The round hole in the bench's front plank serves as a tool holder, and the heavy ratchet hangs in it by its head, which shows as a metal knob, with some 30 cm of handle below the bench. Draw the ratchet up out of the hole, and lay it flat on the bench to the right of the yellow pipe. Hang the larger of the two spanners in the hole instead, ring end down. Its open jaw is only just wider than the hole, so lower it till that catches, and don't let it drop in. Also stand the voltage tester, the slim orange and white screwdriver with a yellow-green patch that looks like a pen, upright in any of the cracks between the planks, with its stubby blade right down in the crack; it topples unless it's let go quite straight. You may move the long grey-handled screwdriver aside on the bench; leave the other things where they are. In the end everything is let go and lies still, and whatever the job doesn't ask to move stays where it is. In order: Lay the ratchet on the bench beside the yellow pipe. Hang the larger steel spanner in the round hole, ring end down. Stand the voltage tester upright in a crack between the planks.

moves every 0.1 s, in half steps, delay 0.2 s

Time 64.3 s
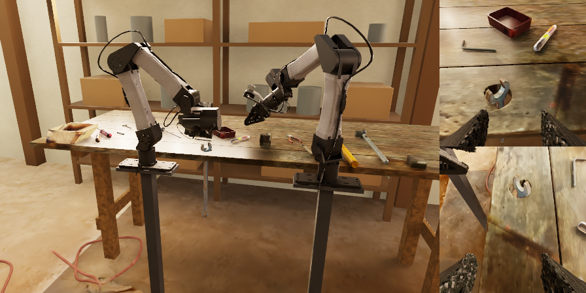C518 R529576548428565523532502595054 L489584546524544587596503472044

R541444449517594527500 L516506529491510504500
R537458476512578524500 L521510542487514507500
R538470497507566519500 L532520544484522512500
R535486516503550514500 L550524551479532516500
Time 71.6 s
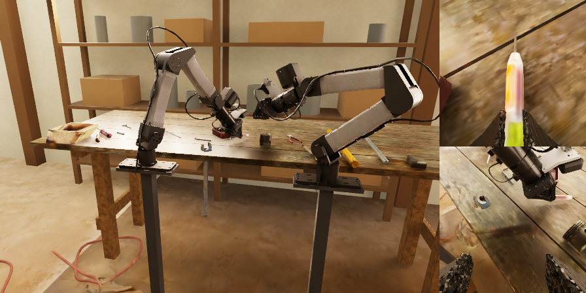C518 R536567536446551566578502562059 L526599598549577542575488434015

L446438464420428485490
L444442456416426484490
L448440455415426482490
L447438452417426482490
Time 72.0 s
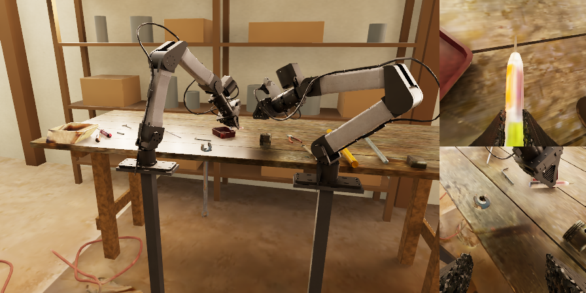C518 R536567536446551566578502562059 L521594596544585530588467465015

L449440451417426482490
L452440448417426482490
L454442448417426482490
L456444447417426480490
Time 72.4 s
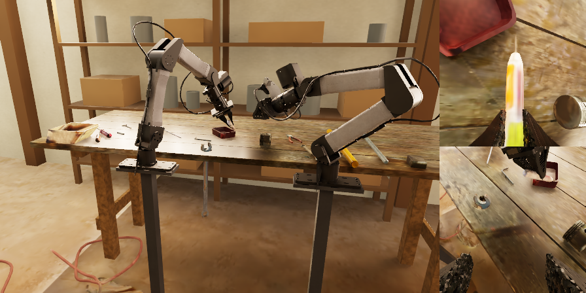C518 R536567536446551566578502562059 L513590592544589510587455520015

L456446447417428480490
L458448449417428480490
L460452446417430480490
L461458442417432482490
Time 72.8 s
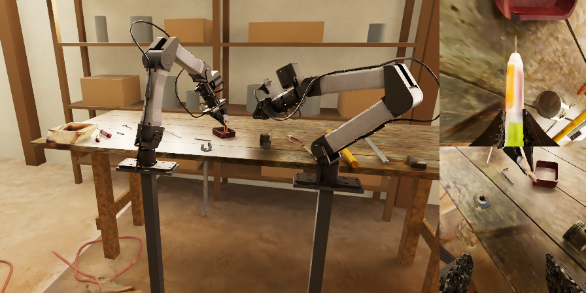C518 R536567536446551566578502562059 L508587590551586497570461560015

L464468439424440484490
L471472441428448485490
L479480450441460488490
L485484456452466489490
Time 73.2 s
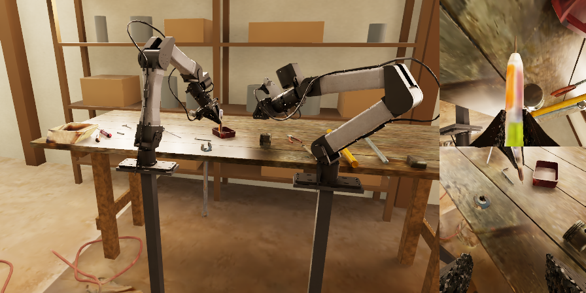C518 R536567536446551566578502562059 L502586586561578487543481588015

L489492464463476493490
L495496472473482492490
L500490484484488494490
L499490488488490495490
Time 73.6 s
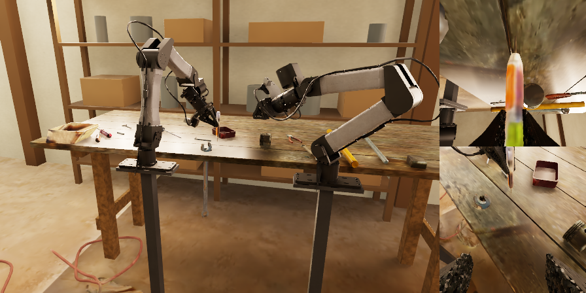C518 R536567536446551566578502562059 L500589581565574481530498595015

L499486488491494496490
L499484486491496496490
L496482484491496496490
L496484484491498498490
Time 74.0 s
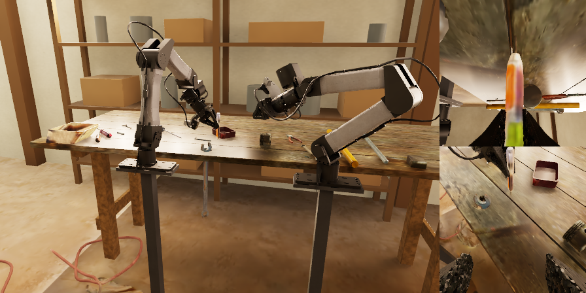C518 R536567536446551566578502562059 L501590582567572482528499596015

L496484484491498498490
L496484484491498498490
L497484486494498500490
L495486487
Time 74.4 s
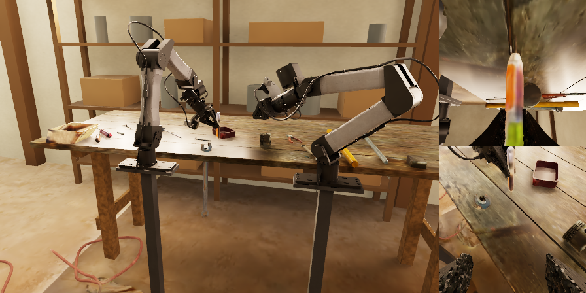C518 R536567536446551566578502562059 L501589582568571482527499596015

L495488487
L495494489
L496500493
L497502497
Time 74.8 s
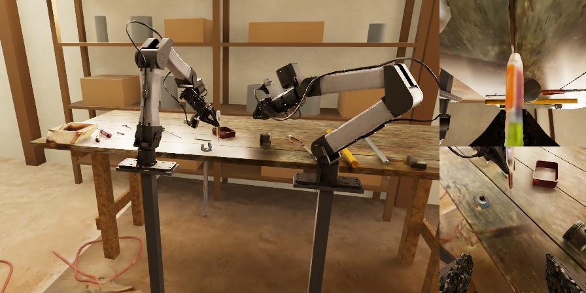C518 R536567536446551566578502562059 L501587581568571482526500596015

hold
hold
hold
hold
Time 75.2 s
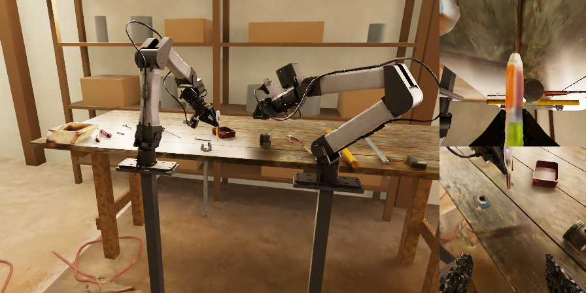C518 R536567536446551566578502562059 L500588580568571480526502596015

L500506502
L503510503
L503516503
L503520503502502500490
L503520503
L503518505
L504518507
L504516507
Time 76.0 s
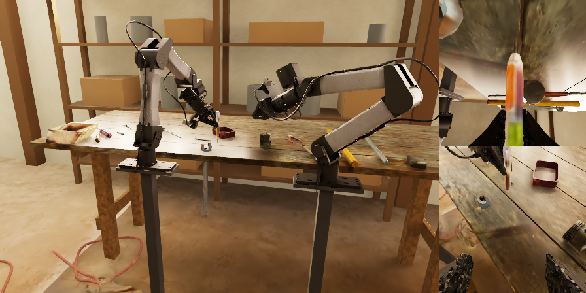C518 R536567536446551566578502562059 L500588579567571480526502596015

L503516505
L503514505
L503510503
L502504501
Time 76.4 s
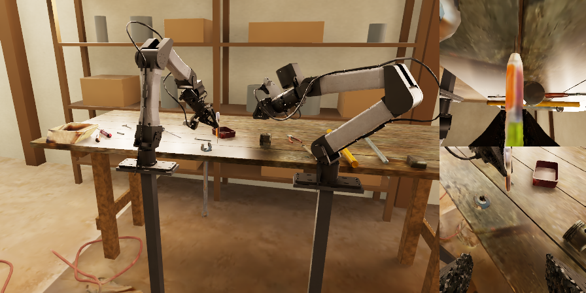C518 R536567536446551566578502562059 L500590580567571480526502596015

hold
hold
hold
hold
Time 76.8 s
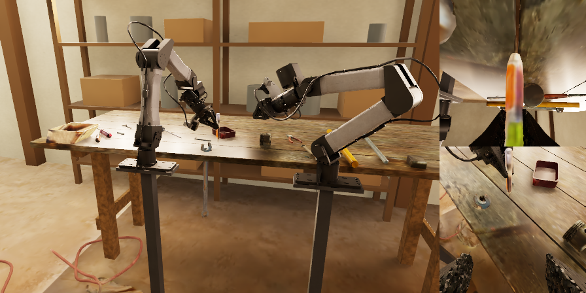C518 R536567536446551566578502562059 L501590580567571480527501596015

L500504500
L500506500
L500512500
L500516500
L500524502
L500532502
L500536500
L500528502
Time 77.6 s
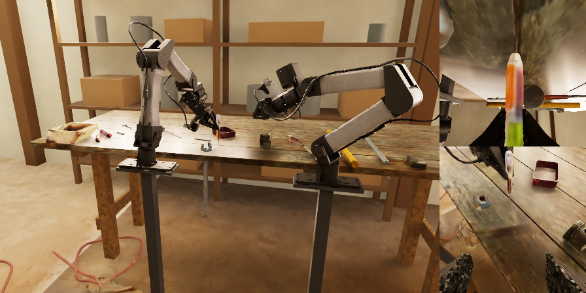C518 R536567536446551566578502562059 L501593580568571480527501596015

L500516502
L499510502
L498506500
L498504500
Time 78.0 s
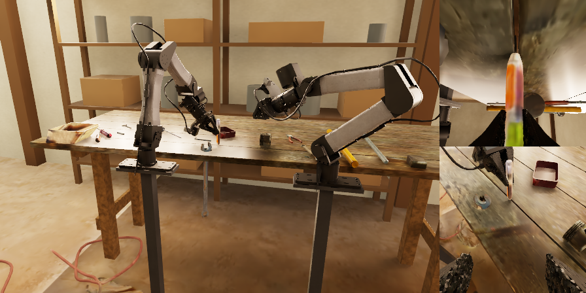C518 R536567536446551566578502562059 L501596580568571480527501596015

L498504500
L498504500
L498504500
L498504500
L498504500
L498504500
L498504500
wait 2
L498504499500500502525
L498504500500500502525
L498502500500500502520
hold
L500494502
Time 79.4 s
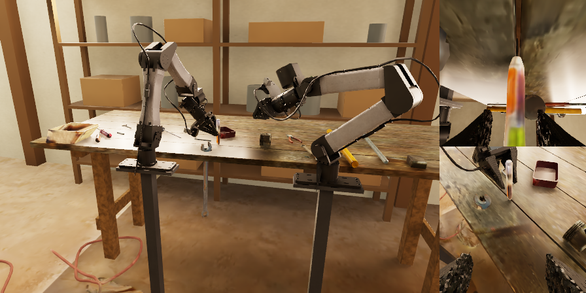C518 R536567536446551566578502562059 L501598580567571479527503596039

L500494502
L483488506504500499507
L465482509502500500507
L446470516504500499510
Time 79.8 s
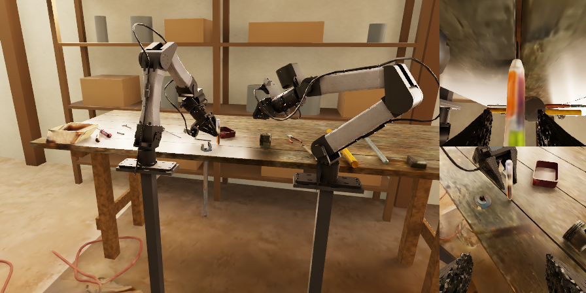C518 R536567536446551566578502562059 L500598580567571480527502596041

L433456513500500500507
L432438509500502498509
L436422508501504498506
L449422501501506498506
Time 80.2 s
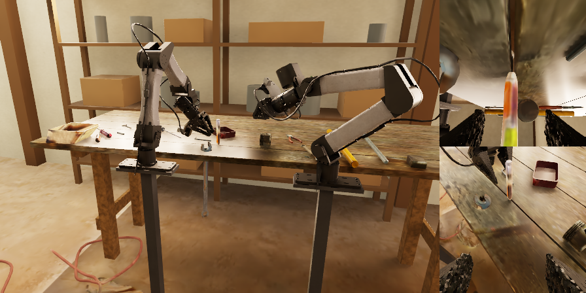C518 R536567536446551566578502562059 L490597584567572482524502597053

L461428493499506496500
L478446485497506497500
L489458482497506497500
L498464484
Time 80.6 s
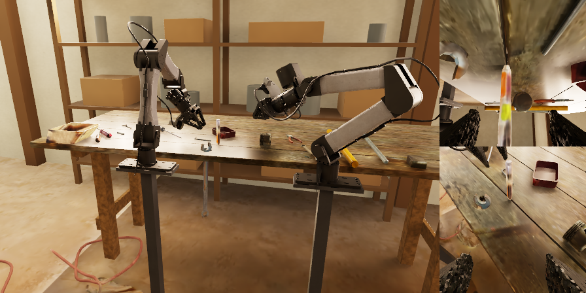C518 R536567536446551566578502562059 L483590587567572483525500597059

L502464491
L503464495
L501464498
L501470496
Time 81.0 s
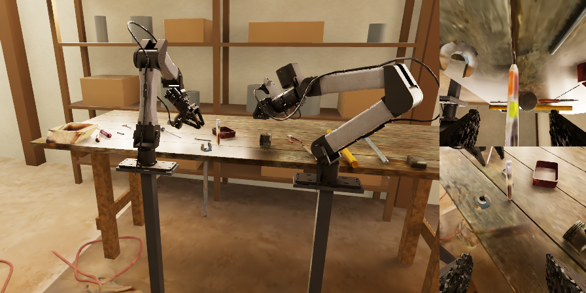C518 R536567536446551566578502562059 L482589586566572480527501596059

L503480495
L503490495
L502496500
hold
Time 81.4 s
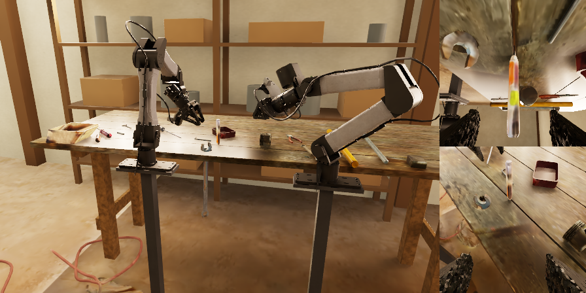C518 R536567536446551566578502562059 L482586585567572480528501596059

hold
hold
hold
hold
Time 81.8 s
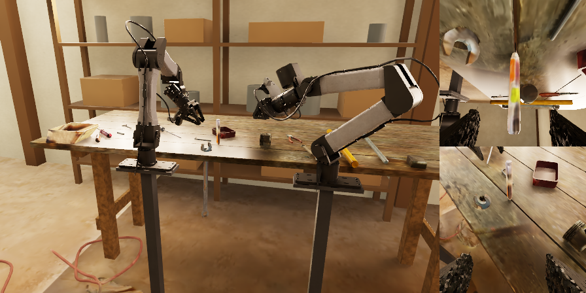C518 R536567536446551566578502562059 L483585585568571480527501596059

hold
hold
hold
hold
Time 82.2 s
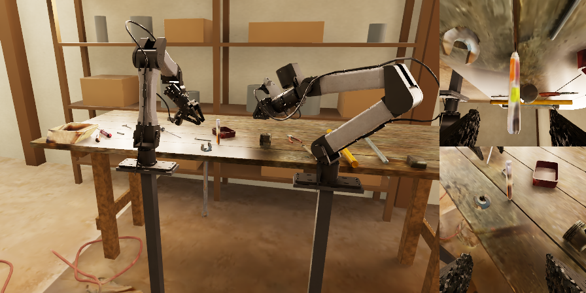C518 R536567536446551566578502562059 L483585585568571480527501596059

hold
hold
hold
hold
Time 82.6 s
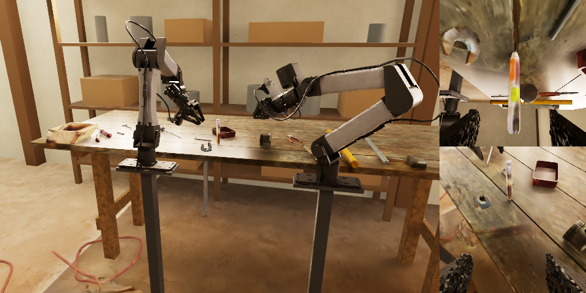C518 R536567536446551566578502562059 L483585585568571480527501596059

hold
hold
hold
hold
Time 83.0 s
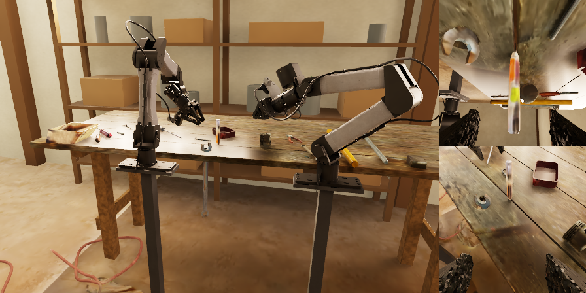C518 R536567536446551566578502562059 L483585585568571480527501596059

done
